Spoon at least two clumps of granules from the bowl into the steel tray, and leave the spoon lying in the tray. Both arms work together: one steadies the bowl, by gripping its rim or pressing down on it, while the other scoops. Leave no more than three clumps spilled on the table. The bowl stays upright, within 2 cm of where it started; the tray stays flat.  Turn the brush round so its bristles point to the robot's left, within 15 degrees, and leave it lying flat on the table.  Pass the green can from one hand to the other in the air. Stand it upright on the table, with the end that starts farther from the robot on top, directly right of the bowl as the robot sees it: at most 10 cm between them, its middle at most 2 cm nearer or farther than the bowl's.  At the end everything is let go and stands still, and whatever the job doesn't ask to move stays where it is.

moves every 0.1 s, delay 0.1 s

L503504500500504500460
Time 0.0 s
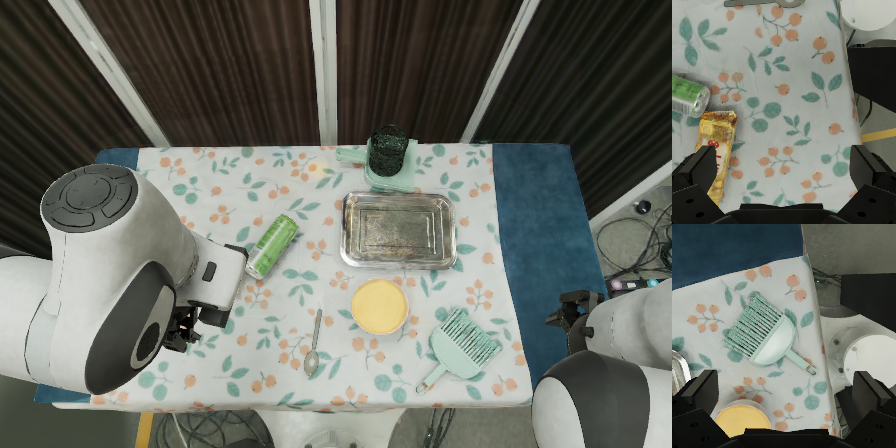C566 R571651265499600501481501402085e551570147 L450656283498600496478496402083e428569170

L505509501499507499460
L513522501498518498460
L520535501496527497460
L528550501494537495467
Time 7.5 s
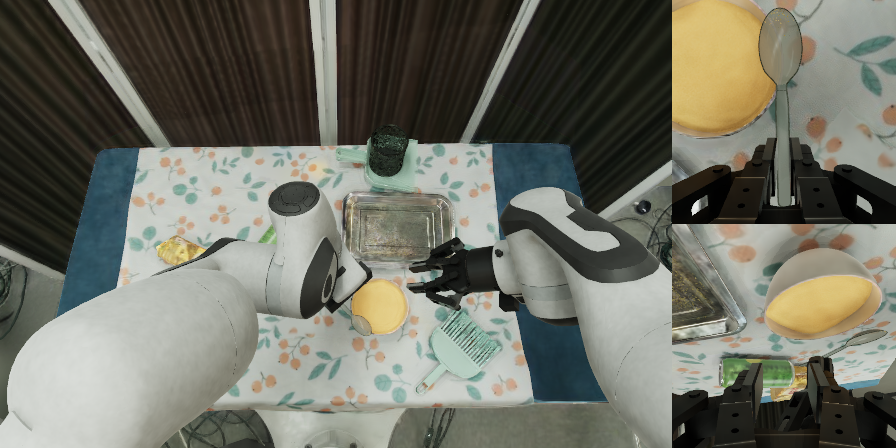C566 R530697307422562507481487403030e558571222 L499707301518597486437500423008e450567231

R473516512501499503500 L503488510500470500492
R482512509 L501489506500477500492
R491508507 L499490502499485500492
R498507506 L498491500499491501492
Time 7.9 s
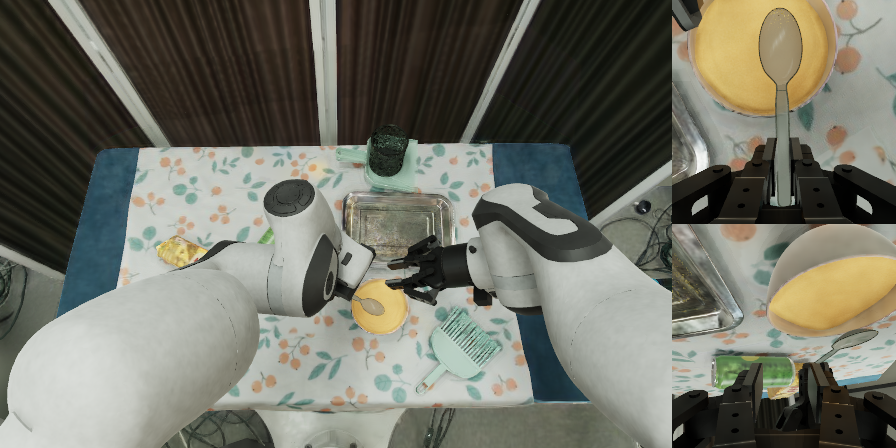C566 R524699308420560506483487402030e557573226 L500706303520597489453500412008e451567231

R500506505 L497491499500494501492
R500506504 L497491499500496500492
R500506504 L496492499500496500492
R500506503 L496492499500497500492
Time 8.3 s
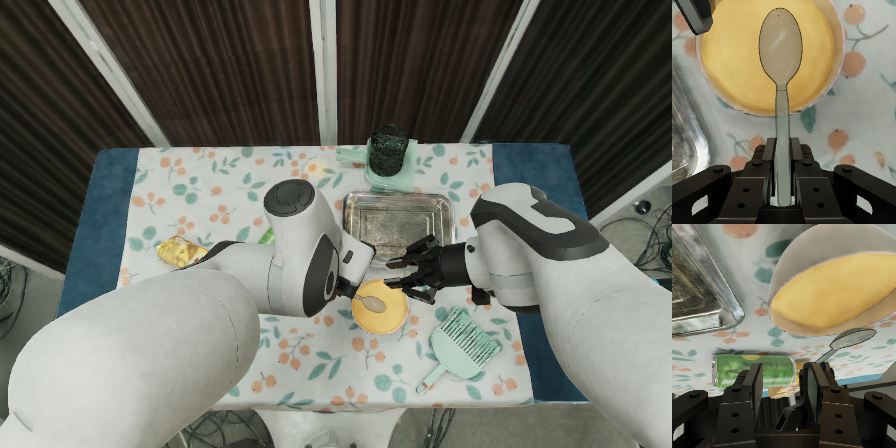C566 R524699309420560506482487402030e557573227 L500706304520597490456500410008e450567231

R500506503 L496492498
R500504502 L497493497
R500502502 L497495496
L497498494
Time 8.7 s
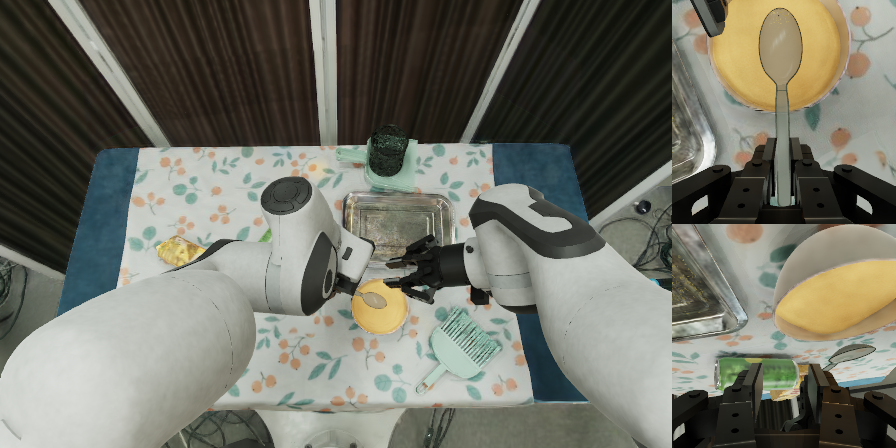C566 R524701309421561507482488402030e556574227 L500703304521597491458501409008e450566230

L496500494
L497501495
L498501497
hold
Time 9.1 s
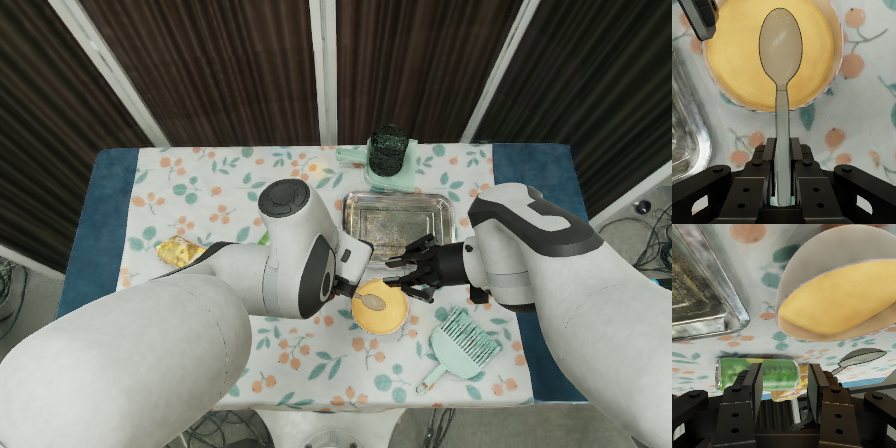C566 R524701310421561507482488402030e556574227 L499704303521597490458500409008e449566229

hold
hold
hold
hold
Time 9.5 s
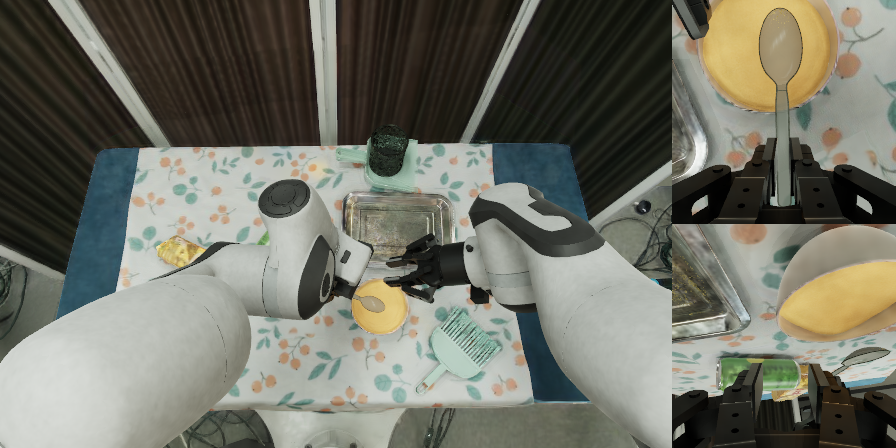C566 R524701310421561507482488402030e557574227 L499704303520597490457500410008e449566229

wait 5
R500501499 L501499502501500502492
R499503499 L501498502503500504492
R498508499 L501494503507501509492
R497513500 L502491503511501513492
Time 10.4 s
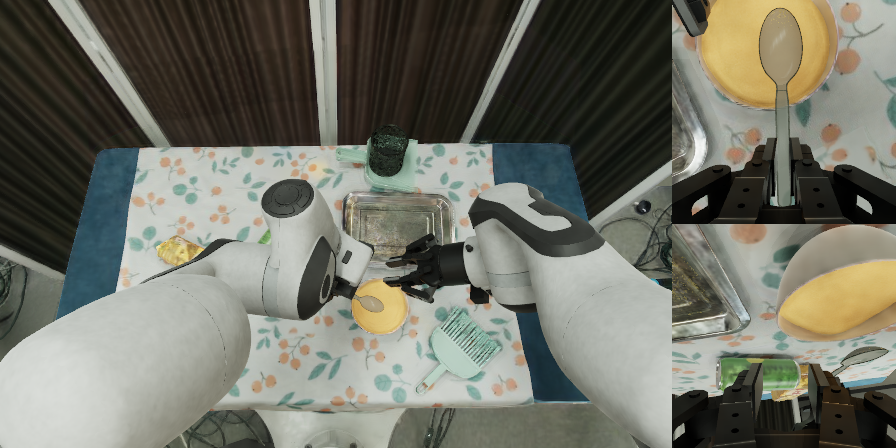C566 R524701310421561507482488402030e556574228 L498703303514599492456499410008e449566228

R496519500 L503488503515502517492
R496524501 L505486503519502520492
R496526502 L505485501520503521492
R496526504 L506485500520503521492
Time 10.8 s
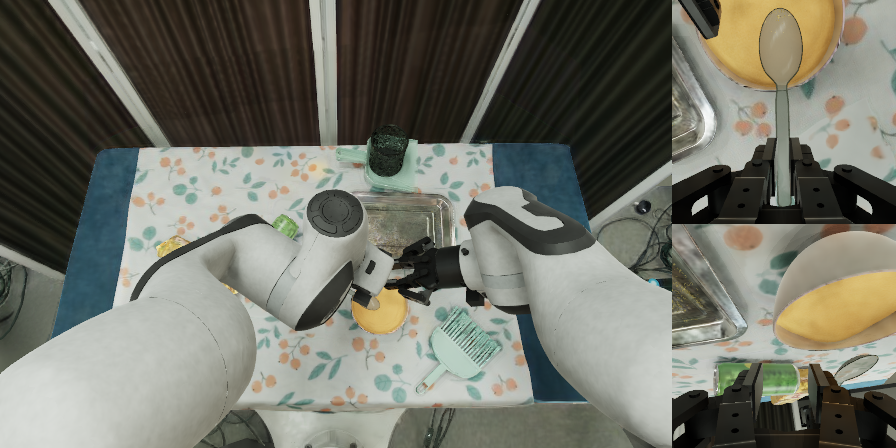C566 R522705309421560507482487402030e556576230 L498699305493600507453503412008e449565225

R497523505 L504485498519503521492
R498521506 L503484499519503522492
R500517506 L505484500519503522492
R501515506 L507484500518503523492
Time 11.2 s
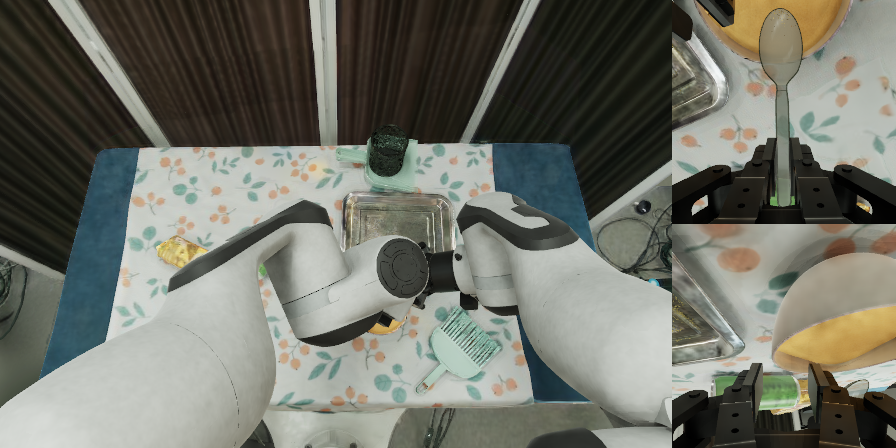C566 R521711309421560506482487402030e555578234 L497693305468590530449510415008e450564222

R501511506 L509486499516503521492
R501509505 L510489499515504520492
R501507505 L511496500511503515492
R500506504 L510503500507503511492
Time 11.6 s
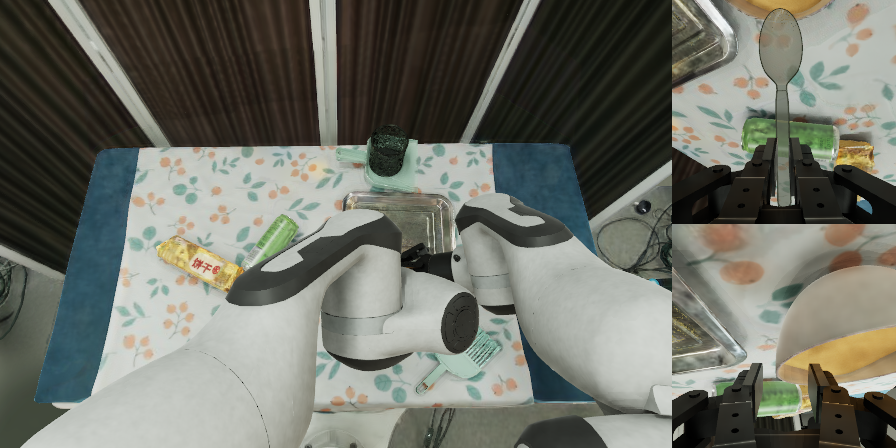C566 R522712309421560507482487402030e555579235 L497687306453577544445514418008e452565221

R500505504 L510509499502502507492
R500505504 L508511499500501504492
R500505503500500499470 L508512498
R501504502500500499470 L509512497
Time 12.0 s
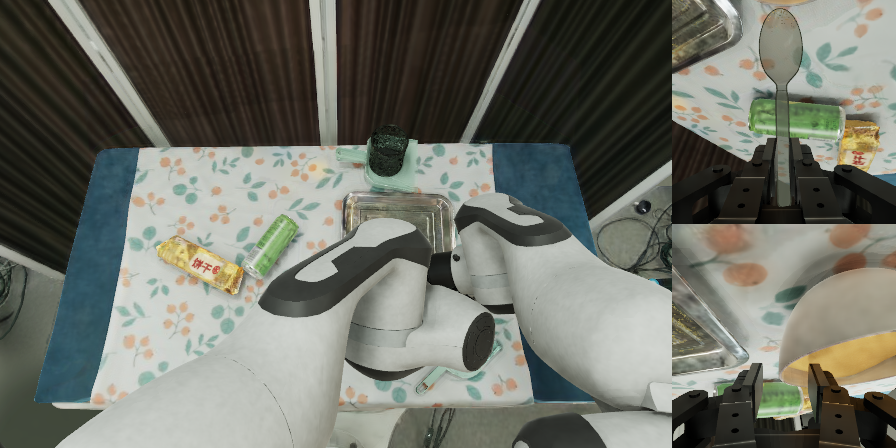C566 R522713310421561507482487402027e555580235 L497686306450573547444514418008e454565221

R500502501500500500473 L509511496498502501492
R500501501500500500482 L508511496
R500499500500500500490 L506508497
L504505499
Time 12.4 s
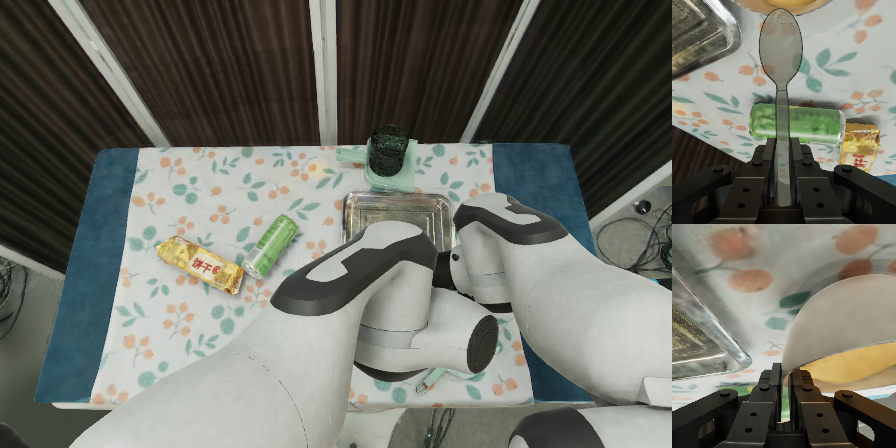C566 R522714310421561507482488402005e555580236 L499689305450573547443512419008e456566223

L502501500
hold
hold
hold
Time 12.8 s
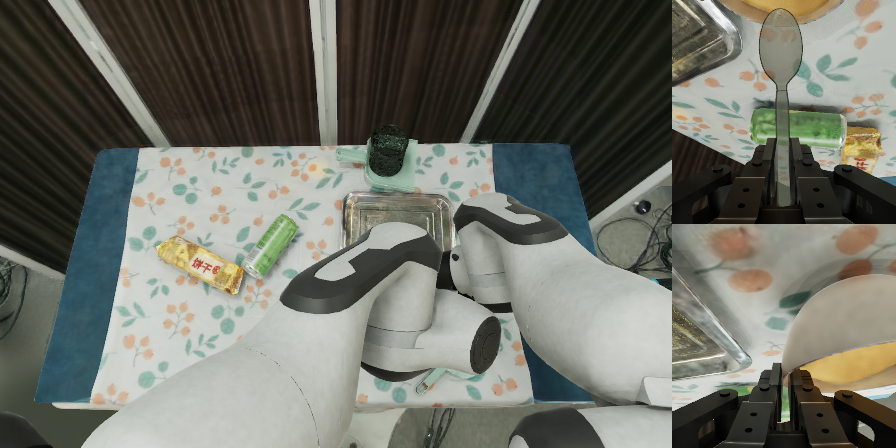C566 R522714310421561507482488402005e555580236 L500689306450573547442512419008e457566223

L498499499
L498499499
L498499499
L498499499
L498499499
L498499499
L498499499
L498500499
L499500498
L499501498
L499501498
L499501498
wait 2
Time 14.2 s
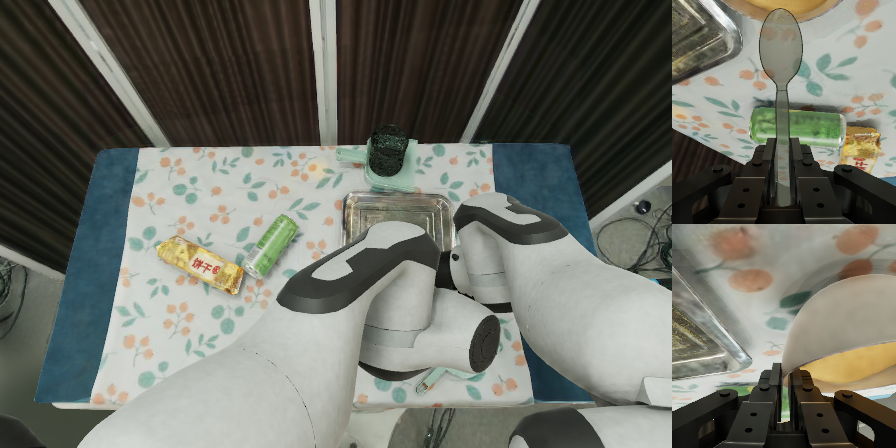C566 R522714310421561507482488402005e555580236 L499689306450573546443512419008e457566223

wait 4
L502504500
L503509499500500502492
L506517498501500503492
L509525498502500505492
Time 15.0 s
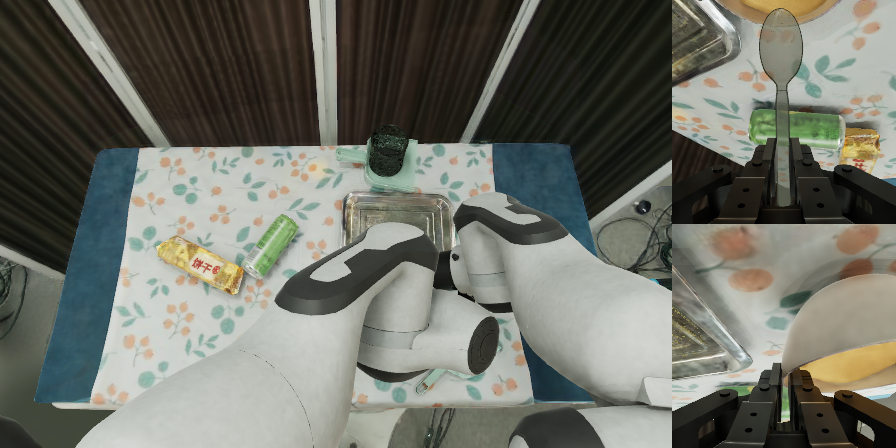C566 R522714310421561507482488402005e555580236 L499689305450573546443512419008e457566223

L512530498502500504492
L514531499503500504492
L514527503503500501492
L515522506502500499492
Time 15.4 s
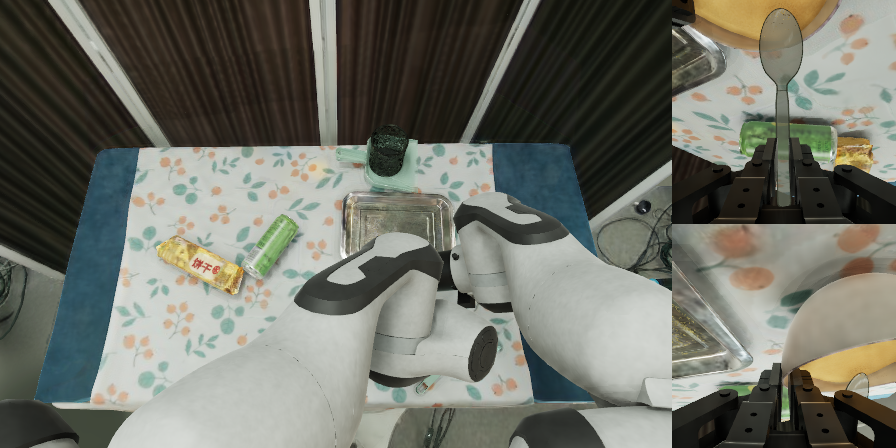C566 R522713311421561507482488402005e555580236 L500697302448572545442509419008e460568225

L514519507501500497492
L514516508501500495492
L514517507499500490492
L514517505498500486492
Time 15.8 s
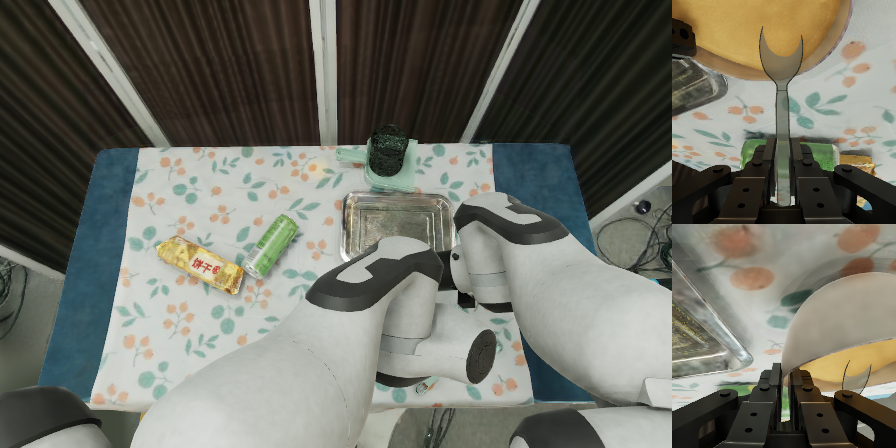C566 R522713311421561507482488402004e555580236 L503700302453576545442511419008e462569227

L512518502497500485492
L509518499497500485492
L509515496498500488492
L510512494500500490492
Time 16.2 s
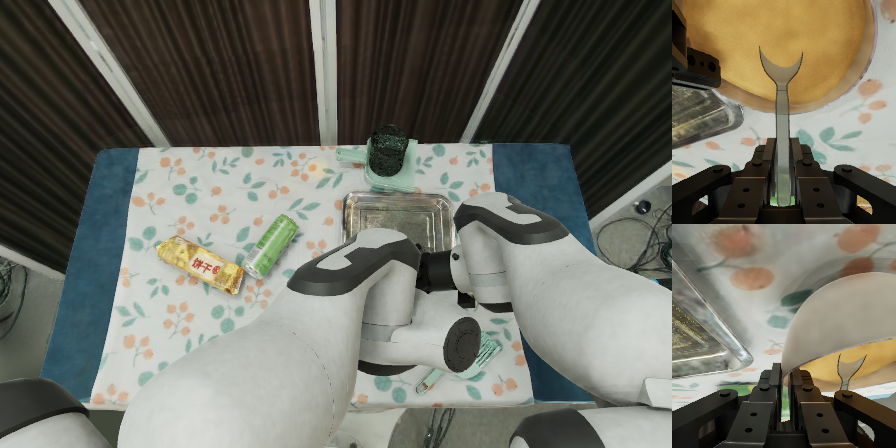C566 R522713311421561507482488402004e555580236 L507705303466584542443516420008e461569228

L511509493501500492492
L512508492502501493492
L511507493502500495492
L510507494501500496492
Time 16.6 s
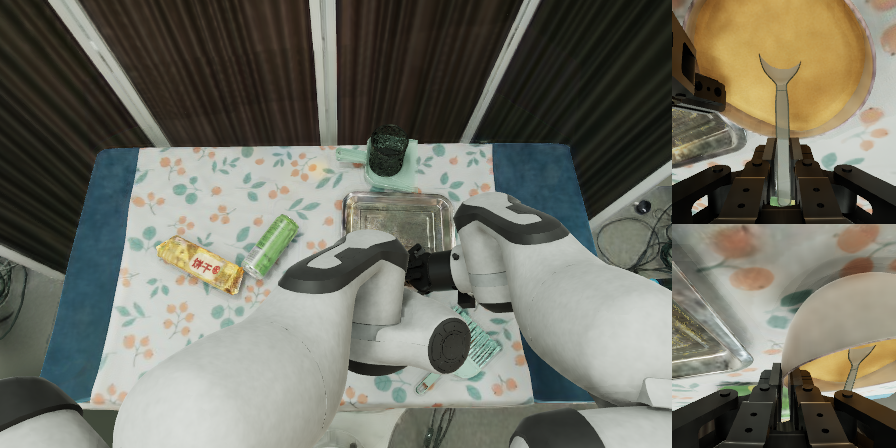C566 R522713311421561507482488402004e555580236 L510707301473587541444520420008e460569229

L509506495501499497492
L509506496
L507505497
L505505497
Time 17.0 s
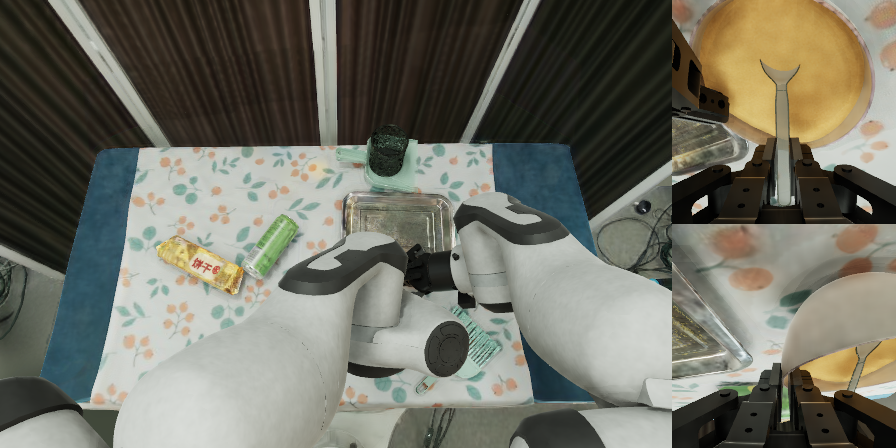C566 R522713310421561507482488402004e555580236 L511708300475588541444522420008e460569229

L505505498
L504505498
L503505499499499498492
L502505499497498496492
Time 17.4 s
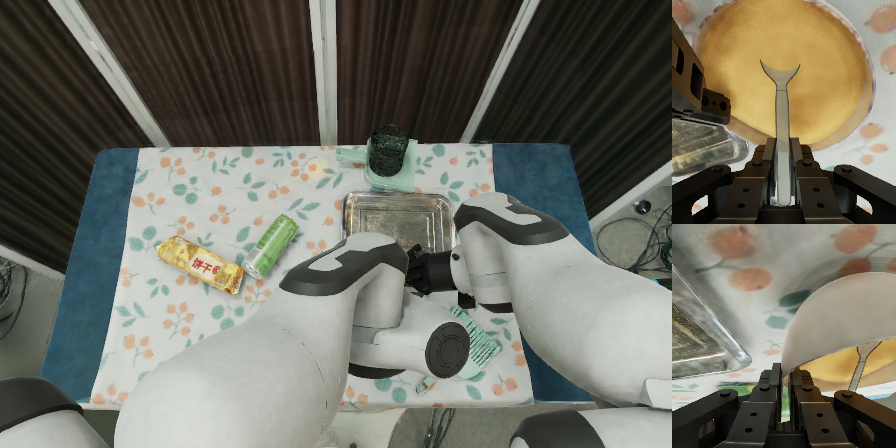C566 R522713310421561507482487402004e555580236 L512708300475588541445522419008e460569229

L499506501492497492492
L496506502488496489492
L495503504484497488492
L494500504483497487492
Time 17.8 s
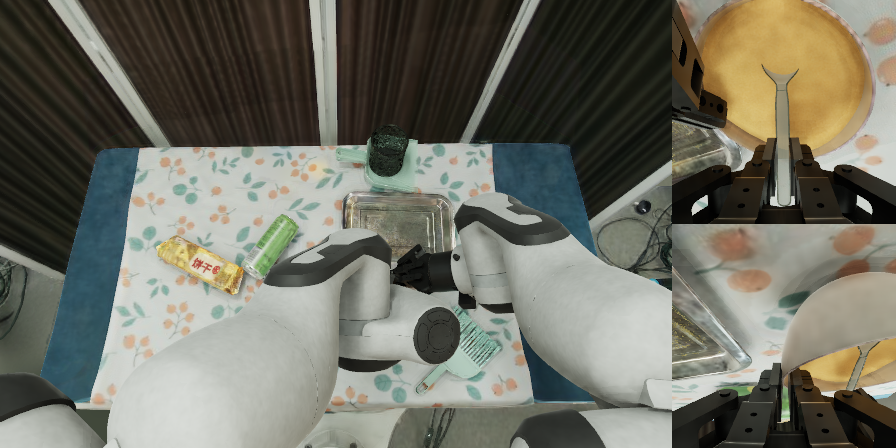C566 R522713310421561507482487402004e555580236 L511709300482593532451519415008e459569230

L493495504483498488492
L491491503483498489492
L489490502484500488492
L488490501486501487492
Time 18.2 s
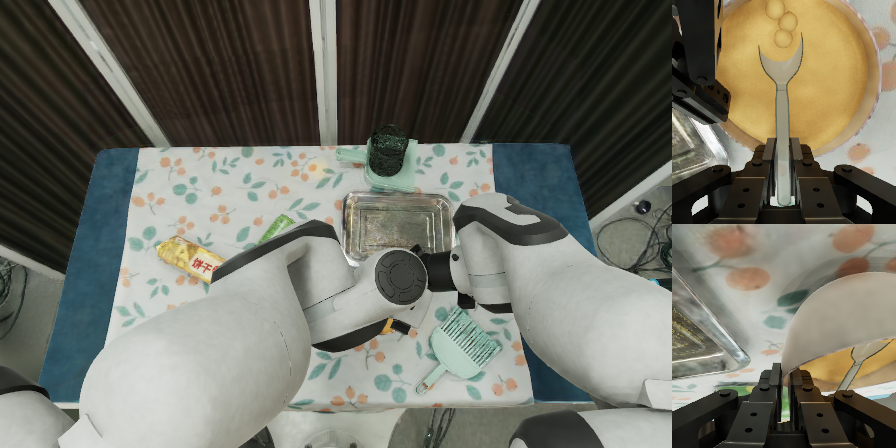C566 R522713310421561507482487402004e555580236 L509708302495599512458508410008e455568232

L489493500490502490492
L490495499492502491492
L491496498492502492492
L493496498491502491492
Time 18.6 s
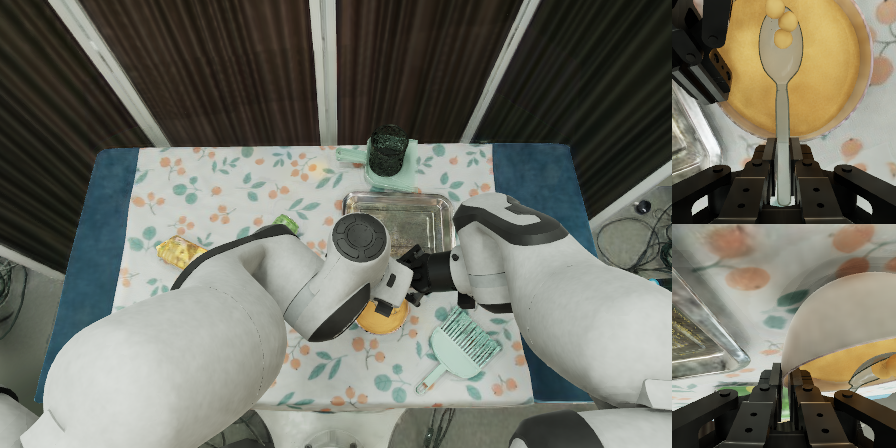C566 R522713310421561507482487402004e555580236 L506707303503600504459505409008e452568232

L493496498493502493492
L492495498493502493492
L492495496492503494492
L494495495493503495492
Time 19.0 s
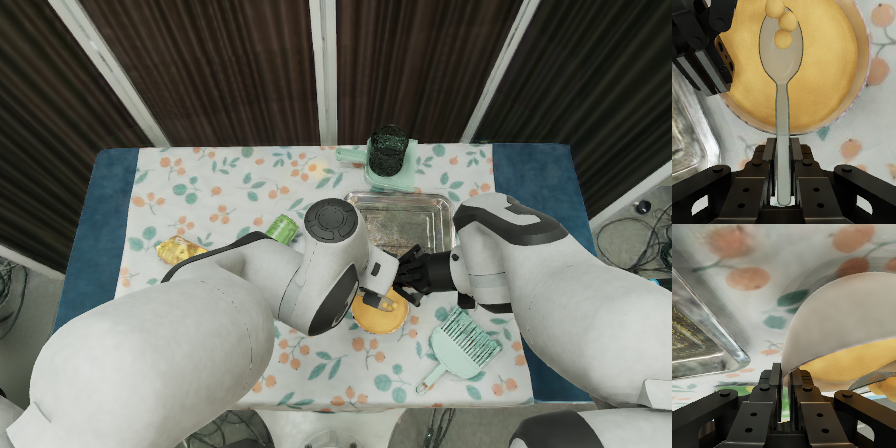C566 R522713310421561507482487402004e555580236 L504707304512599498459503409008e451568233

L496495495495503497492
L499495495496503499492
L501495494497502499492
L501495494497502499492
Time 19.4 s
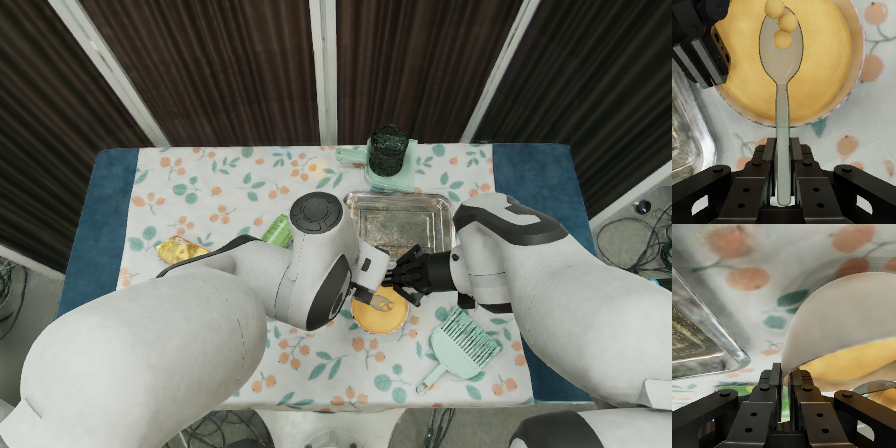C566 R522713310421561507482487402004e555580236 L503707304513599496459502409008e450568233

L501495495497502499492
L500495497498502500492
L500496499
L500498500
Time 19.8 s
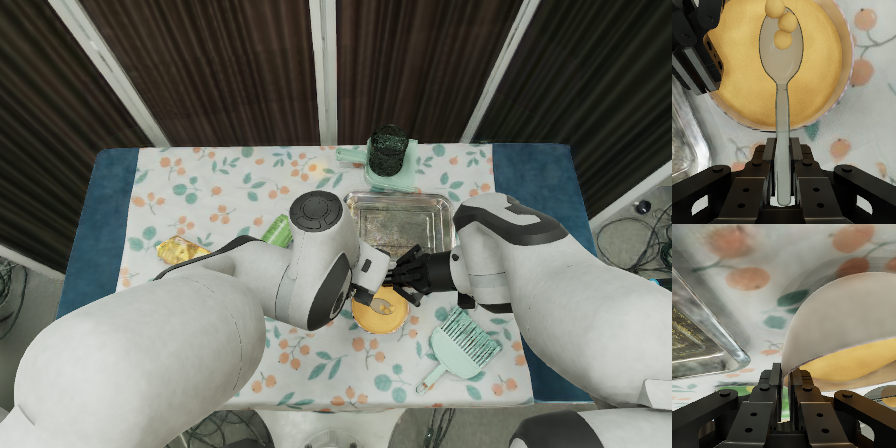C566 R522713310421561507482487402004e555580236 L503706302513599494457500410008e450567232

hold
hold
L501501501
L501501502
L501501502
L501501502
L500502501
L500502501
L500502501
L500502501
L500502501
L500502501
L500502501
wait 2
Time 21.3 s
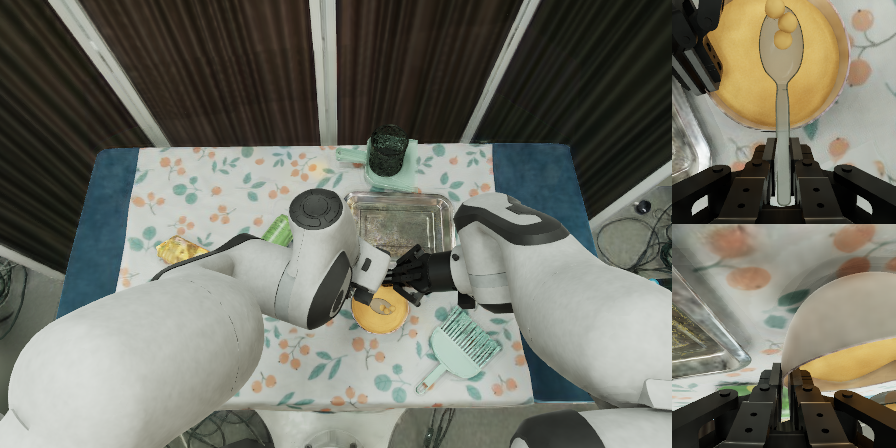C566 R522713310421561507482487402004e555580236 L503706302513599493457500410008e450567232

hold
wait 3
L497499502
R500501501 L495499503500499499492
L489498509499498498492
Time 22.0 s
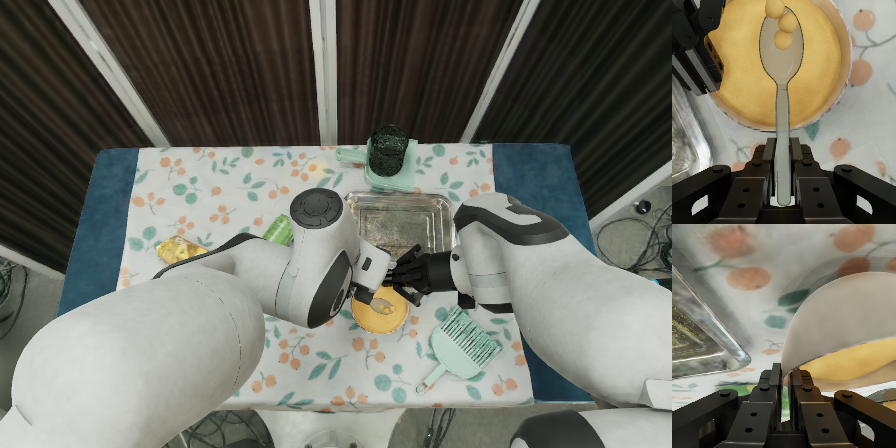C566 R522713310421561507482487402004e555580236 L503706303514599494458500409008e449567232

L483497513499498498492
R500501501500500500530 L477496518498497496492
R500501500500500500530 L474496520498496495492
R500501500500500500527 L473495522498495495492
